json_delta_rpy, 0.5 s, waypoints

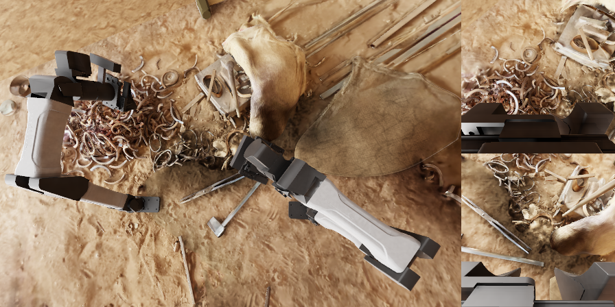R 183 -173 170, 32 34 -88, 89 -44 15, 74. L 392 334 196, 39 -19 -90, -42 -91 0, 50. Camera 119 -126 794, 15 11 -98, 2 -99 -11

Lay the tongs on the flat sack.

{"right": {"position": {"x": -45.8, "y": 76.4, "z": -21.3}, "rotation": {"roll": -8.7, "pitch": 6.0, "yaw": 23.5}, "grip": 0.90}, "left": {"position": {"x": 0.3, "y": -1.8, "z": 6.6}, "rotation": {"roll": -1.1, "pitch": -2.4, "yaw": 0.1}}}
